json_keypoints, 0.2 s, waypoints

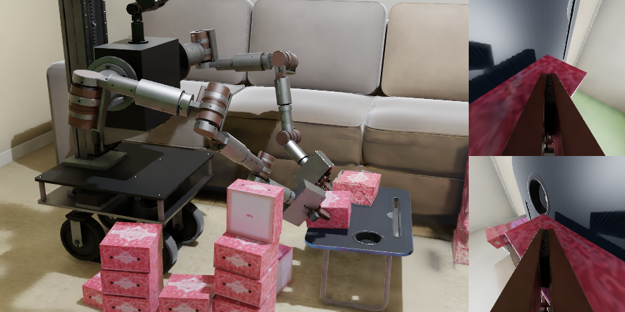R 660 -70 323, 71 47 -53, -58 -3 -81, 0. L 646 109 331, 76 -38 -53, 58 2 82, 0. Camera 944 -1739 1142, -32 88 -34, 94 34 0
{"right": {"points": [574.9, -126.1, 386.5, 665.8, -69.6, 331.2, 654.1, -70.2, 315.0]}, "left": {"points": [555.0, 154.4, 393.8, 652.1, 108.9, 338.8, 640.5, 108.5, 322.5]}}

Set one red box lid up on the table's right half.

{"right": {"points": [583.3, -124.0, 385.4, 673.1, -67.4, 328.6, 661.1, -68.0, 312.6]}, "left": {"points": [563.1, 155.4, 392.4, 659.4, 109.4, 336.5, 647.7, 108.8, 320.4]}}
